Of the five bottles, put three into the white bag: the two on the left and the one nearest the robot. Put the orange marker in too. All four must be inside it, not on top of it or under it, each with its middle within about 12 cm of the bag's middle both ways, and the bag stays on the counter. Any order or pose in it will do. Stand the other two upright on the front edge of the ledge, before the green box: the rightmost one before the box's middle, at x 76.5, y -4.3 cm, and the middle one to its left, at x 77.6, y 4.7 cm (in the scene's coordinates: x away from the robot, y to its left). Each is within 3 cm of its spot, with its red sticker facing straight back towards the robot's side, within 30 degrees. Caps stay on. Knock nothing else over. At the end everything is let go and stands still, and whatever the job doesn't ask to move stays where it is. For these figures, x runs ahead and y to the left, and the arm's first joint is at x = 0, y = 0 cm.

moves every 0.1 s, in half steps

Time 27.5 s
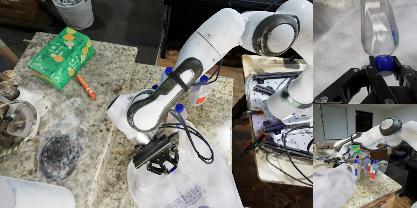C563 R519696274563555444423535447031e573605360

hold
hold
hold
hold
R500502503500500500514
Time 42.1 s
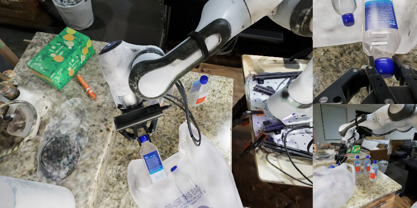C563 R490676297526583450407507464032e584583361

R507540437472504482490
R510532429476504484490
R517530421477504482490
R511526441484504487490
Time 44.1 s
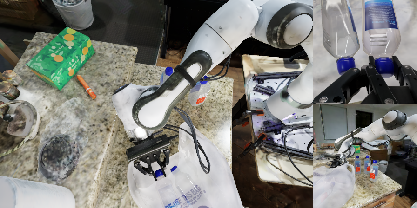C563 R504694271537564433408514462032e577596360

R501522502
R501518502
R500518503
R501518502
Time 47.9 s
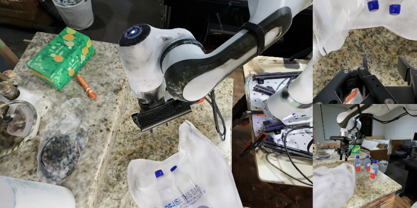C563 R502660309516597480409507460052e603564354

R535474601524478516506
R532478601524478519500
R531480602524478519500
R532480601524478519500
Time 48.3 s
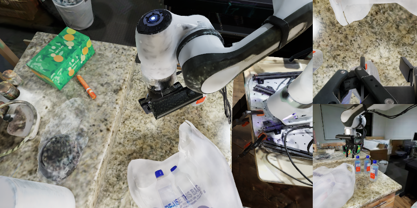C563 R505656323509599494411505454058e613558353

R531480599524478519500
R531480599524476519500
R532480601525474521500
R531480596524476519500
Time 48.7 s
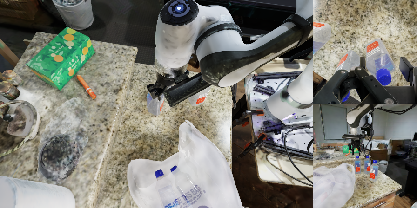C563 R508652337498600507415502448058e624553350

R534480597524476519500
R532482591521476519500
R530484582519476516500
R524486569516478513500
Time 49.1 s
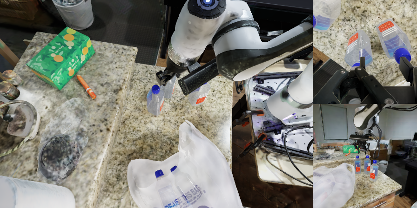C563 R512650348489598516418500443058e634550347

R519490557515480511500
R515492545512482508500
R511494538511484507500
R507494533509486505500
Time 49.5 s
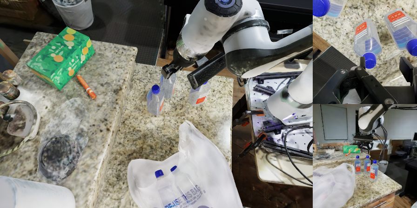C563 R515648356482596522421499439058e641549345

R504494530508486504500
R502494527507486502500
R501494526505486503500
R501496526505488503500
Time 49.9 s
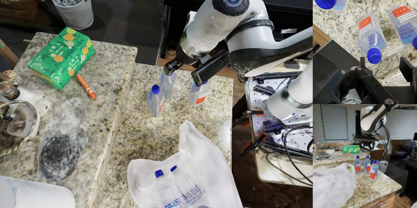C563 R516648358479595524422499437058e643549344

R501496523506488500500
R499498517504490499500
R496498511504490499500
R494498508502490499500
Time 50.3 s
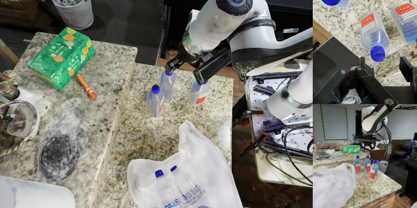C563 R517647360478594525423499437058e645549344

R492498506502490499500
R492498506502490499500
R494500505502492499500
R495500504
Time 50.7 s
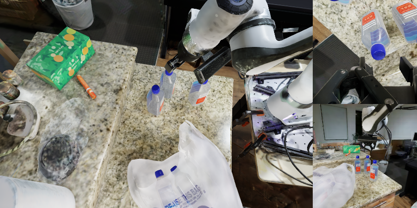C563 R516647361477594525425500434058e645549344

R496500501
R496502498
R496502498
R497502497
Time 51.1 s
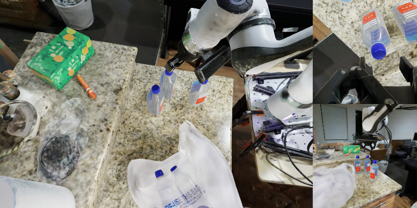C563 R516647362477594525426500433058e645549344

R497502497
R497502497
R497502497
R497502497
R497500497
R497500497
R496498498
R496498498
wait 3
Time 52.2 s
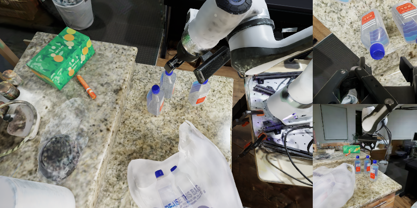C563 R516647361477594525426500433058e644549344

hold
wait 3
R495528507
R489556515
R484574519
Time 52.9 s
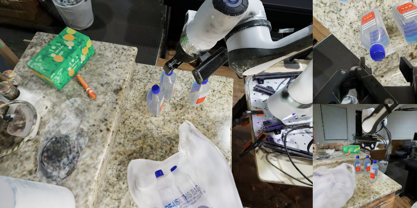C563 R515649362477594525426500433058e643549345

R482584523
R485580520
R487572516
R494548508
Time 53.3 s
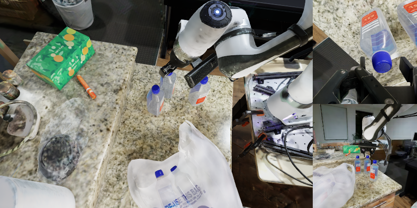C563 R512660365478594525426500433058e634550349

R498528504
R503510500
hold
R504498499
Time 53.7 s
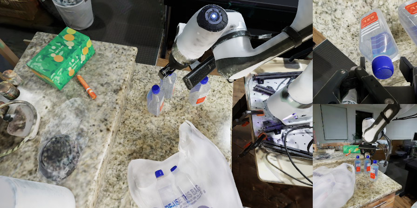C563 R511664365478595524426500433058e632551350

R504498502
R506500500503502503460
R507500502501502502460
R508500501501502502460
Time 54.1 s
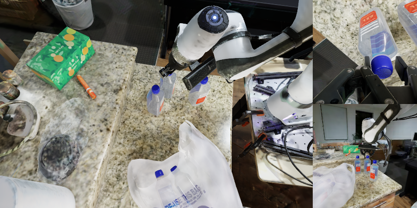C563 R511664365477594525425500434039e632551350

R508500501500500500460
R506500500500500500466
R506502500500500500469
R503502500500500500469
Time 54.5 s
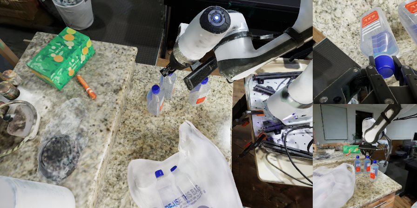C563 R511663365477594525425500434031e633551350

R503502500499500498469
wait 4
R493474504
R483446504
R455414512499494498490
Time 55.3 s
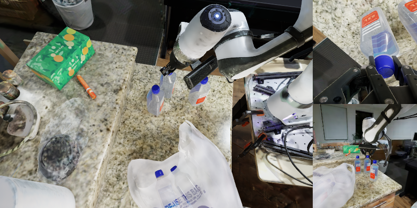C563 R511663366477594525425499434031e633550350

R429388515500488497490
R408376518499484496490
R396378519496482495490
R386386517495482494490
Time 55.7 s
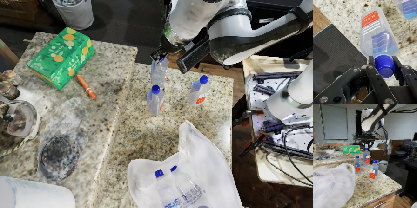C563 R501644370475593526428500430031e632551350

R379398518494480492490
R405434512494484492490
R433466504492488494490
R459490498494492492490
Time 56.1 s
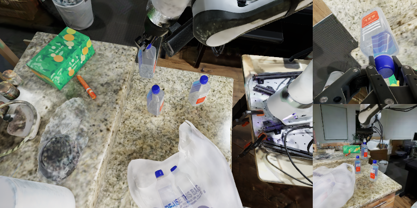C563 R491633372474594524432500427031e626552354

R476498494495494494490
R482496491495496494490
R487494490496496495490
R488494492497496497490
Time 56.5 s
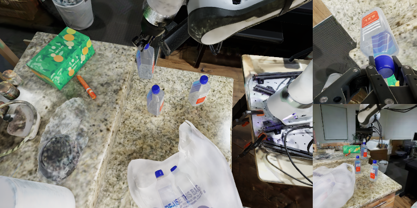C563 R488633372476594522433500426031e623553355

R491496495
R496500498
hold
hold
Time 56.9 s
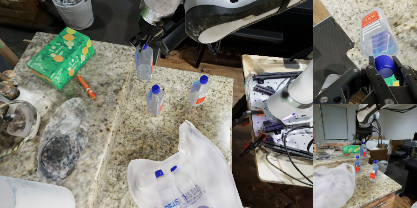C563 R487633371476595521434500425031e622554355

hold
hold
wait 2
R477486506500496500490
R451472513500494500490
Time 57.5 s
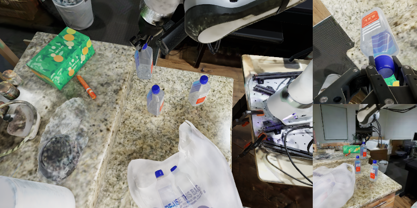C563 R487632372476595521434500425031e621554356

R433464517500492500490
R413476521501492502490
R400492524501490502490
R395504528504490502490
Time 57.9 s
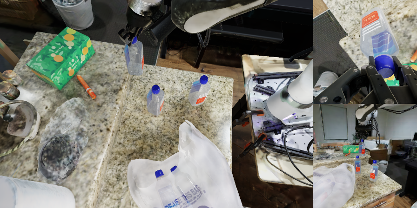C563 R477628373474595519438499422031e614557359

R413508526504492502490
R423512526506496500490
R431510524
R437508522506498500490
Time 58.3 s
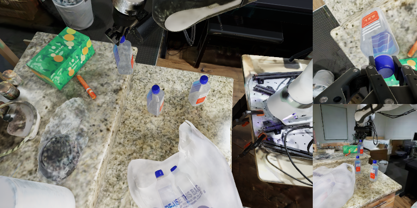C563 R467630375474595518440498420031e605563362

R444506521
R451506520
R464508520506500500490
R473512518507500502490
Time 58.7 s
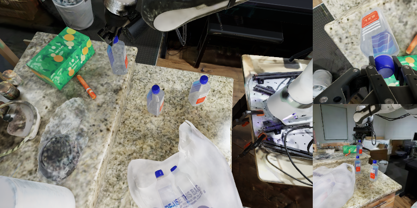C563 R462632376473595517440498420031e600567363

R479514515507500502490
R483516514507500502490
R483514514507500502490
R483510514507500502490
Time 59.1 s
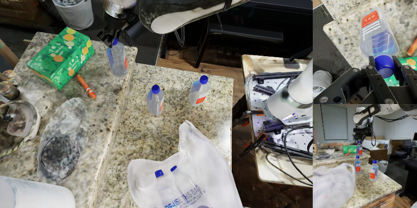C563 R461634377474595517441498420031e599568364

R483506514508500504490
R486504514505500503490
R488504513505502503490
R488504513505502503490
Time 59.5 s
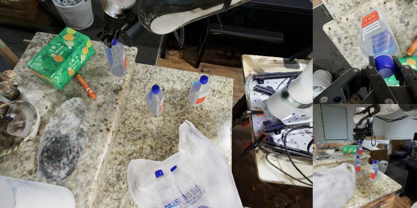C563 R461634377474595517441499420031e598568364

R488504513505502503490
R488504510505502503490
R490504506
R493504504
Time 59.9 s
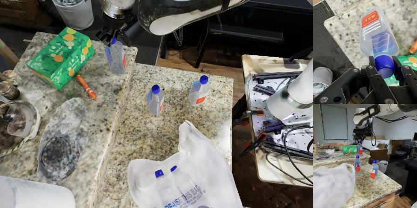C563 R460635378473594520441500419031e598569364

R496504501
hold
hold
hold
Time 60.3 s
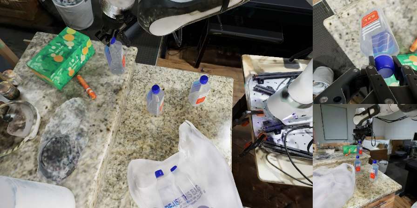C563 R459635379473594520440500420031e597569364

hold
hold
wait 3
R502502499
R503502497500500500525
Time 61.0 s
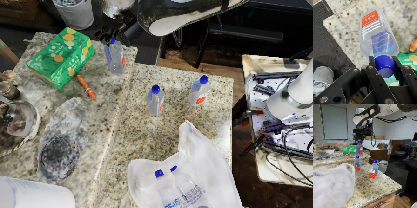C563 R459635379473594520440500420031e597569364

R503502497500500500525
R503502497500500500525
R503498500500500500517
R504490502500500500507
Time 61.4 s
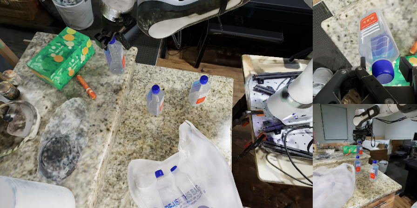C563 R459637378473594520440500420056e597570364

R505484503
R504484502
R504486502
R504490502
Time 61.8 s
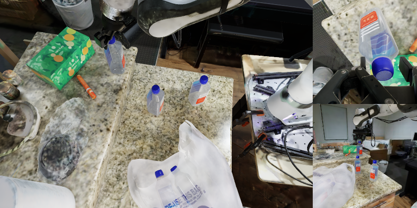C563 R459636378473594520440499420056e597569364

R504494502
R506500500
R506502500
R526492484502500499500
R545480470503500500500
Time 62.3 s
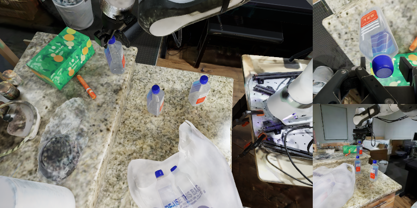C563 R459634378472594520440500420056e598568363

R553494445504504505500
R553512424506508508500
R548530418507508512500
R519538416510510512500
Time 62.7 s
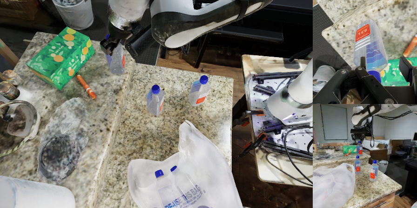C563 R465635368471593523437500422056e603564359

R493536420512512514500
R470530424513514515500
R449536430511514517493
R433548436511512517493
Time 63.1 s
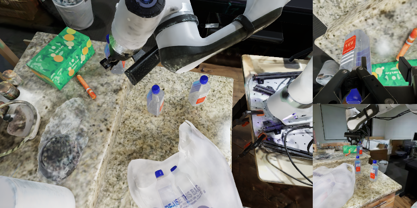C563 R464639357468589532432501427052e602564355

R421556441511512517495
R428544458507508512500
R424546459507510512500
R423544461507510512500
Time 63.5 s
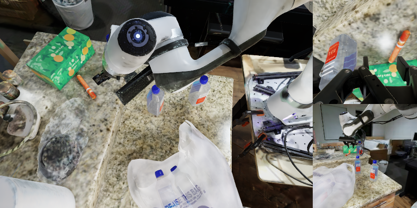C563 R457646350465586538428501430049e596570352

R424544459509512514500
R431544459509510511500
R439540465509510508500
R447532471508508506500
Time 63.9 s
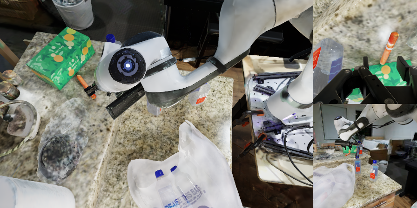C563 R450652345462582542425500433049e589576348

R452526477507508505500
R458522481505506506500
R463518484505506506500
R467518486505506503500
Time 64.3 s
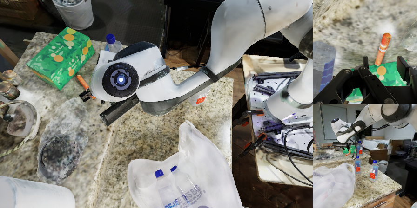C563 R446654343462581545424500435049e585581345

R470518486505506503500
R470518483505504503500
R472518485505504503500
R477516488
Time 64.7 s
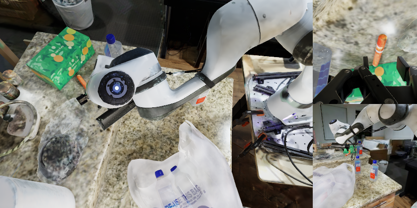C563 R444656341462580547423500436049e583584344

R481512493
R485510494
R486508496
R489508493
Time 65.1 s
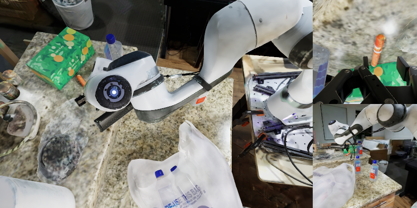C563 R442656341462579548422500437049e582586343

R493506495
R496502498
R498500501
hold
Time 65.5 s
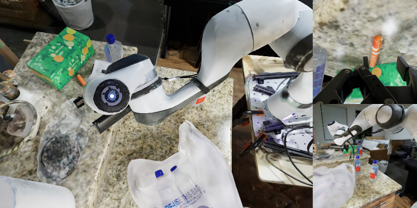C563 R441657340461579548422500437049e581588342

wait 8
R492524509
R483550520500504500500
R475566526
R468574527
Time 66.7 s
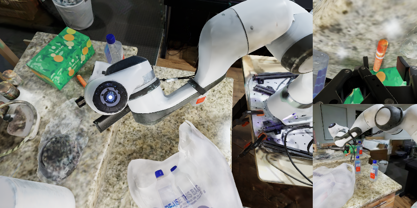C563 R441663343464579550421502439049e579590343

R464568522
R460560518497500505500
R464540510497500505500
R469520503495498507500
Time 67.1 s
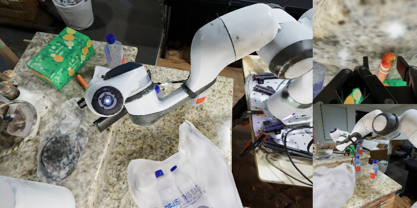C563 R439671347465579551420503440049e577596343

R475506498495498507500
R479500497497498505500
R482500497497498505500
R482502497497498505500
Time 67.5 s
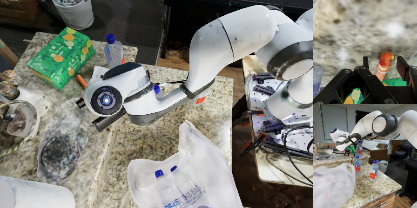C563 R438671347464579550420502440049e576597343

R485504497497498505460
R489504499497498503460
R494504500498500501460
R497500500500500500465
